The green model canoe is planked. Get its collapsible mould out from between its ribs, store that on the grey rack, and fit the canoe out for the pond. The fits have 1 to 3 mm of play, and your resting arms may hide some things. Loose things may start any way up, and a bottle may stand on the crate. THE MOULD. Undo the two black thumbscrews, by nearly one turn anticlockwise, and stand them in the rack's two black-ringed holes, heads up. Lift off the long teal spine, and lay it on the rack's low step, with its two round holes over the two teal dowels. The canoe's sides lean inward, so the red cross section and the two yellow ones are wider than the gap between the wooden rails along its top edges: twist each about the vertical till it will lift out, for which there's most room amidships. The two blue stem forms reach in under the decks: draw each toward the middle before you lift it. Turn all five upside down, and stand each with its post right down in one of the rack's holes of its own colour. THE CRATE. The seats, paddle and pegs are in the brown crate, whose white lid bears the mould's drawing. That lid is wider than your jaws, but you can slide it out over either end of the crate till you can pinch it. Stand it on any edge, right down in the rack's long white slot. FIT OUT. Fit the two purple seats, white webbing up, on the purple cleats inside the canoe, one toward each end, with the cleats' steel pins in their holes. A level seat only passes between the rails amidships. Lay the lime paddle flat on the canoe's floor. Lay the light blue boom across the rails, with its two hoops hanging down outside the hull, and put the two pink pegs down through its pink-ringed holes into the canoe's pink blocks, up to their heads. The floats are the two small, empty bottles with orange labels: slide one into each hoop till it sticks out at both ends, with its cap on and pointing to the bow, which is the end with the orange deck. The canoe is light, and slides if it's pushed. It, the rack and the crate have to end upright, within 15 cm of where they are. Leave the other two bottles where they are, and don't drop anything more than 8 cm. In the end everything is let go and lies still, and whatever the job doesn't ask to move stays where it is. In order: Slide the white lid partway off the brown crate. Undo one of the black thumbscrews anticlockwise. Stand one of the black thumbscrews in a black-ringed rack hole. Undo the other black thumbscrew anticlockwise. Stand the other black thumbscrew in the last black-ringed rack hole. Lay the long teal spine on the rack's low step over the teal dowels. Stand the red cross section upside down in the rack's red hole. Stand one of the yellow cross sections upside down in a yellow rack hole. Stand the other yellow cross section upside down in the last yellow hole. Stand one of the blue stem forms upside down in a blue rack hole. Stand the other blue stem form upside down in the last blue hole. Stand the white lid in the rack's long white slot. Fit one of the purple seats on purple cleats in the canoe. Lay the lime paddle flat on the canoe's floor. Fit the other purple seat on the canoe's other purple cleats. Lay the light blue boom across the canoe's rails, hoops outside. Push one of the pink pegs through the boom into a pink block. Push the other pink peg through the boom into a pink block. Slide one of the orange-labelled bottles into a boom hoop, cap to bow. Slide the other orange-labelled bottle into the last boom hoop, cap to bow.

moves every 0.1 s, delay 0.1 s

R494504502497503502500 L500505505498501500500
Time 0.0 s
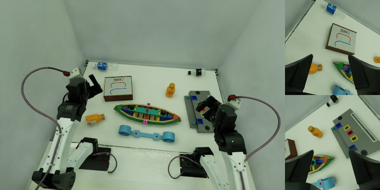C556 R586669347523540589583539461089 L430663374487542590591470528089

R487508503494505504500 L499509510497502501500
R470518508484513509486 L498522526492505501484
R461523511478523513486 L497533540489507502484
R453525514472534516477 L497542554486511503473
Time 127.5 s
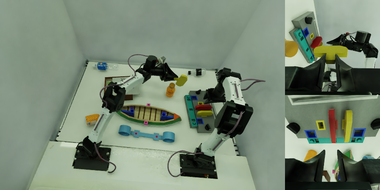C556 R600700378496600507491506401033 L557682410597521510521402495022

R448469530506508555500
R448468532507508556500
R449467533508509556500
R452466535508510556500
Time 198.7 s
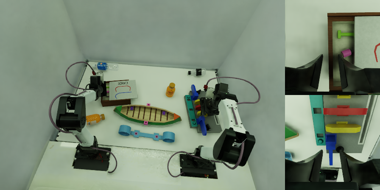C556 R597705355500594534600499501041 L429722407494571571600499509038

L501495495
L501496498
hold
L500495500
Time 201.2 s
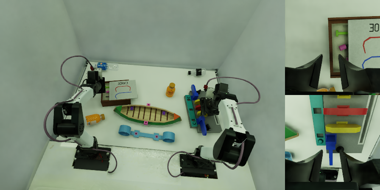C556 R597705355500594534600499501041 L429709405495571570600499508039

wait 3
R496493502501501501500
R492487505502502502500
R481471514506505505500
R469459520509507507500
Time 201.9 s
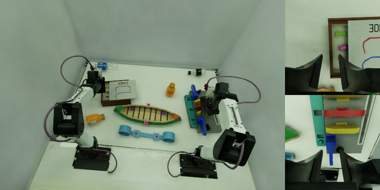C556 R597703357501593536600499500041 L429709405495571570600499508039

R455451527512510511500
R447448530513512515500
R443452533514514519500
R441456536514516522500
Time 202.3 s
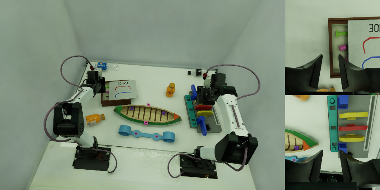C556 R582685369494585553599510495041 L429709405495571570600499508039

R438464541514515525500
R436467548515515528500
R434472554516514531500
R432474559518512533500
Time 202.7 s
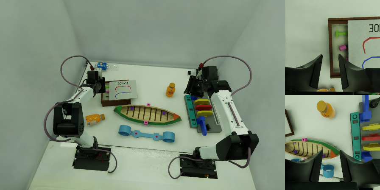C556 R566677379484577562594530487041 L429709405495571570600499508039

R430482562518510535500
R428489563517508537500
R429504560514505538500
R430514558512502539500
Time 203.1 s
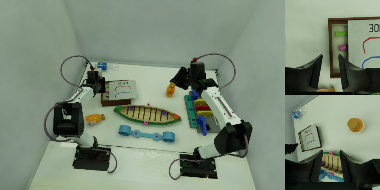C556 R546675396468560574580559486041 L429709405495571570600499508039

R432521556512500538500
R433521554512498538500
R435522550512496537500
R437523546512494537500
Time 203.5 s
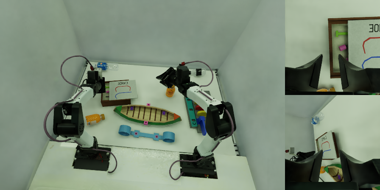C556 R526688413452544576556582488041 L429709405495571570600499508039

R441525541510492535500
R443524538510491534500
R447517537511491533500
R450511534512490531500
